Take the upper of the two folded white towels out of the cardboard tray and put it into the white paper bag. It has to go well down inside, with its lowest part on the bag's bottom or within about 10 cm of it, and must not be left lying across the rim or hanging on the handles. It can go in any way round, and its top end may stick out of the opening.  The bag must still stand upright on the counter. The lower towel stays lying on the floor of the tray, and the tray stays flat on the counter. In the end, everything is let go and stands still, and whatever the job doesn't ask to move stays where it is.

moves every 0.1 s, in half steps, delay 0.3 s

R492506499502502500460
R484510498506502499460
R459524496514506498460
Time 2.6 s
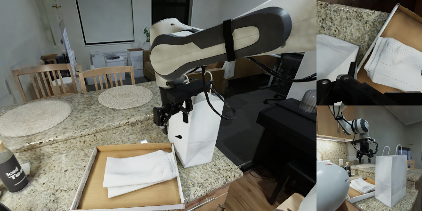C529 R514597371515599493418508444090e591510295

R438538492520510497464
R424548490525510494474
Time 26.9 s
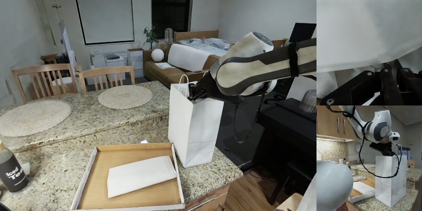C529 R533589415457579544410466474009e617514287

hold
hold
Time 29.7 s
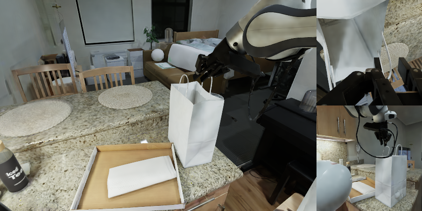C529 R536558402454578543412464471030e625522271

R517500508499510494500
R516504510499510494500
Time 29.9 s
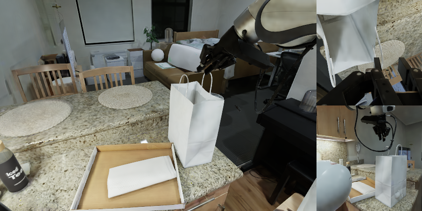C529 R538550398453577543412463470030e627524268

R516506510499508494500
R516506510499508494500
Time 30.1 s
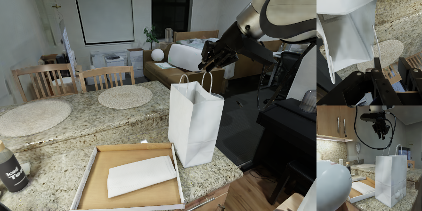C529 R538549397453577543412463470030e627524267

R514504510501508494500
R507502507501506496500
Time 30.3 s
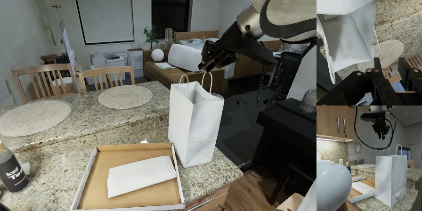C529 R538549397453577543412463471030e627524267

R503500506
hold
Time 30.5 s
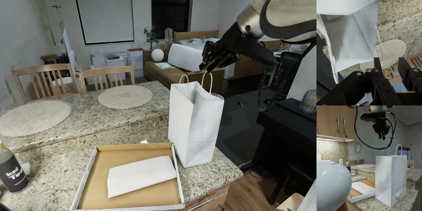C529 R539549397455578543411464472030e627524267

hold
hold
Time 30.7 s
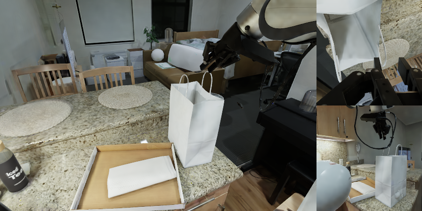C529 R540549398457578545410466474030e626524266

hold
hold
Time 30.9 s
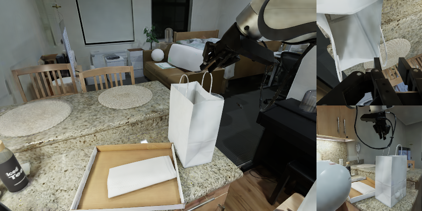C529 R540549398458579545410466474030e626524266

hold
hold
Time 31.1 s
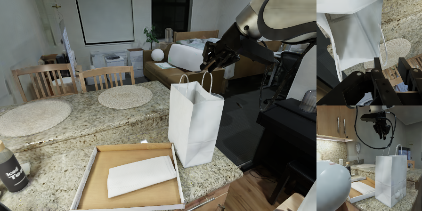C529 R540549398458579545410466474030e626524266

hold
hold
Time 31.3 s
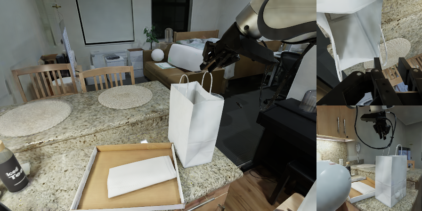C529 R540549398458579545410466474030e626524266

hold
hold
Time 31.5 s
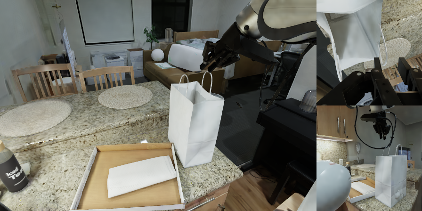C529 R540549398458579545410466474030e626524266

hold
hold
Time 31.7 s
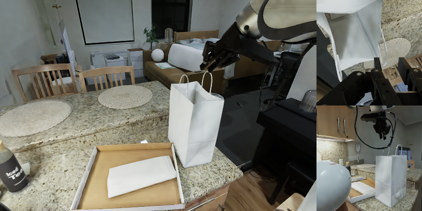C529 R540549398458579545410466474030e626524266

hold
hold
